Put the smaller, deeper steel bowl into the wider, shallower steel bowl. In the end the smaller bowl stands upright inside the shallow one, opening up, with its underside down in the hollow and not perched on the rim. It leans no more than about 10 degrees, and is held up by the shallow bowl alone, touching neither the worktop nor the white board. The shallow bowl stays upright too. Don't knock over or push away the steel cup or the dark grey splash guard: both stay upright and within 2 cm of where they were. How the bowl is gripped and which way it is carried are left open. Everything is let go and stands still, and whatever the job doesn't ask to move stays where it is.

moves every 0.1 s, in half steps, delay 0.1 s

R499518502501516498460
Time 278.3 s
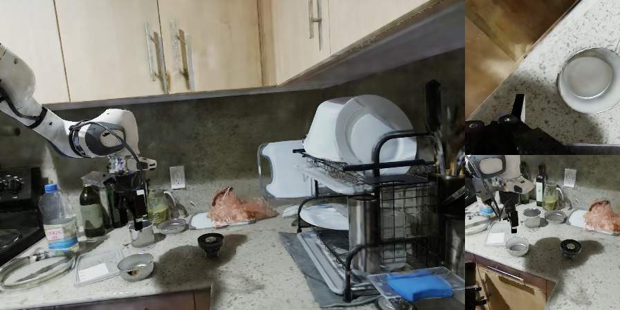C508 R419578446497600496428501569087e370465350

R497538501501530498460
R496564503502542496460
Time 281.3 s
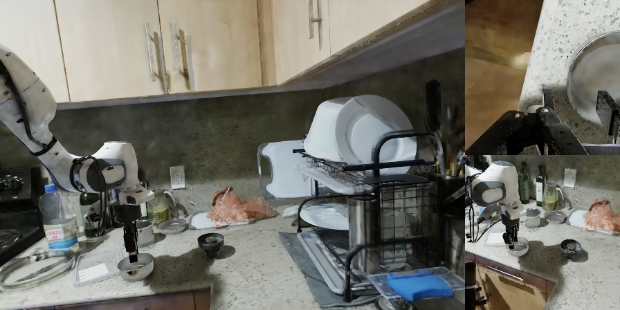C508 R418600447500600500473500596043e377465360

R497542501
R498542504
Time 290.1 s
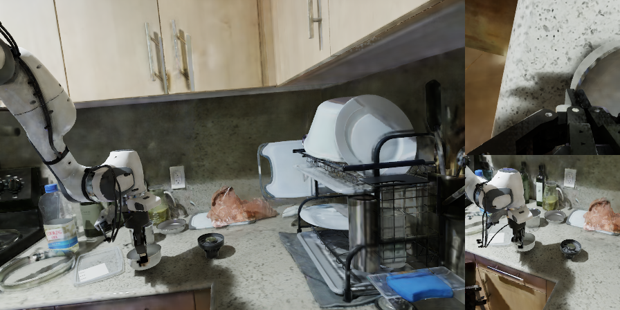C508 R422607453504600502472499596002e384467368

R493496501
R495496504
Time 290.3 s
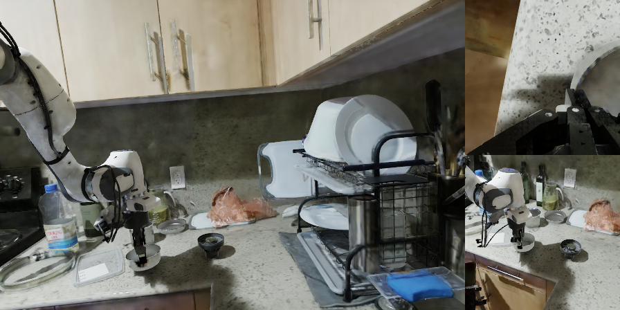C508 R422607453503600501473500596002e384467368

R499496506
R499496506
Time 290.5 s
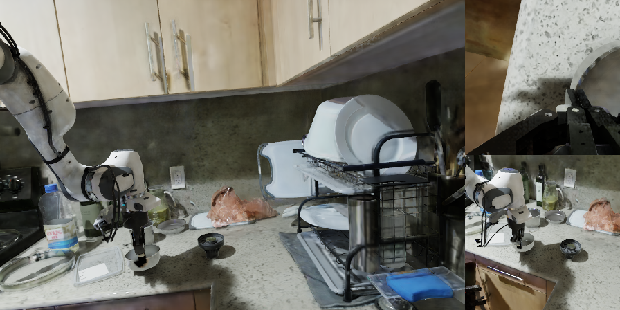C508 R421607453502600501473499596002e384467368

R500498504
hold
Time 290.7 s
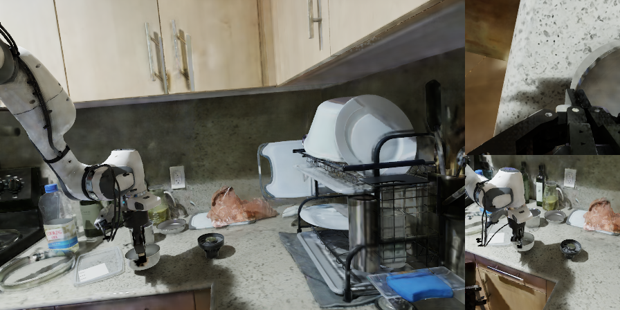C508 R422606453502600501472499596002e384467368

hold
hold
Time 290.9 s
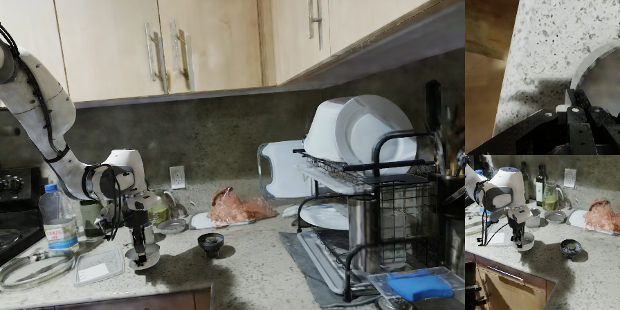C508 R421606453502600501472499596002e384467368

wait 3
R507500513
R514498525
R523496548
R531496566
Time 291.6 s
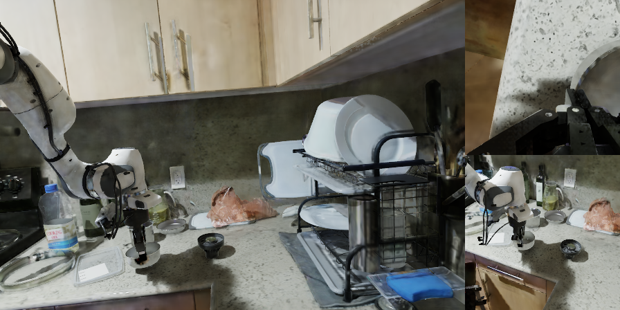C508 R422605455502600502472499596002e384468369

R539498581
R545500591
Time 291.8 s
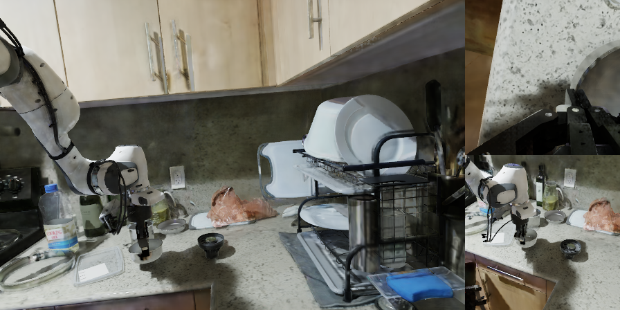C508 R423604459501600502472498596002e386468370

R544504581
R545506584
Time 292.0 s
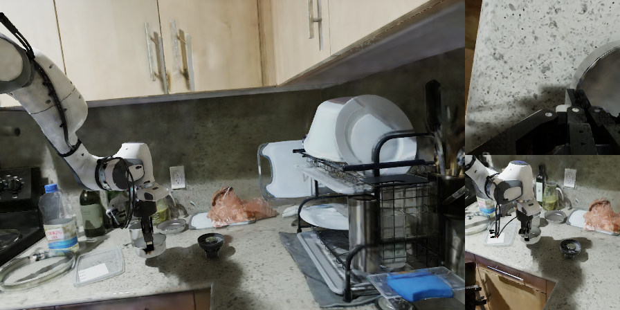C508 R426602465501600503471498596002e388470373

R546506585
R546506582
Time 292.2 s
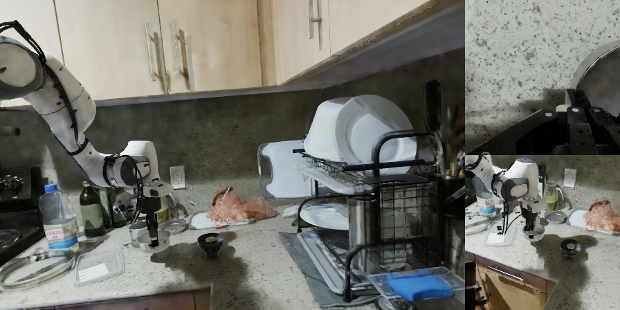C508 R428601471500600503471497596002e391471377

R543506587497504496497
R543508592497504496497
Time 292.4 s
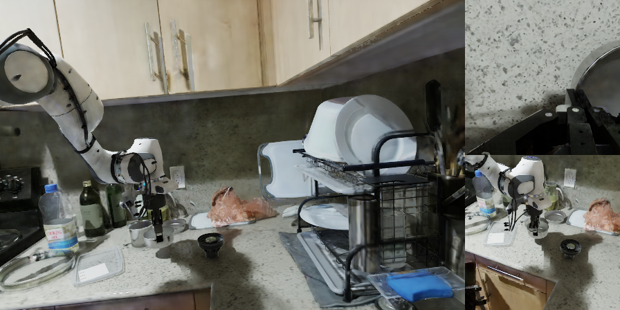C508 R431600477500600503471497596002e394473380

R539510585496504495497
R537510589496504495497
